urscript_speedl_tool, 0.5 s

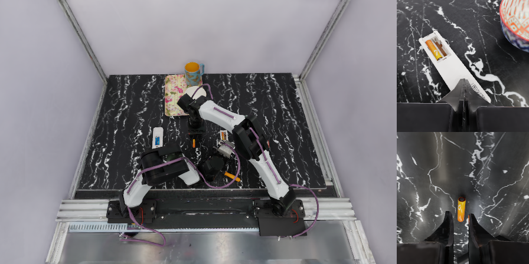R -34 922 507, -10 99 14, 99 9 6, 19. L 114 920 438, 51 21 84, 85 8 -53, 0. Camera 958, -1 86 50, 100 1 0

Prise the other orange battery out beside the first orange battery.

speedl(in_tool([0.003, 0.048, -0.030, 0.09, -0.12, -0.69]), a=5) # right
rq_move(113) # right
speedl(in_tool([0.001, 0.000, 0.001, 0.00, 0.00, 0.00]), a=5) # left
rq_move(255) # left
